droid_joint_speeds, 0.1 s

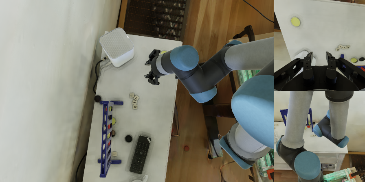R joints -241 -67 146 -183 -75 134, 365 -246 115, 34 -8 -94, 22 98 0, 40. Camera 440 -107 1088, -1 -6 -100, -98 18 0

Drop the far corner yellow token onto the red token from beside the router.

[-0.19, 0.23, -0.22, 0.29, -0.37, -0.21, 0.53]
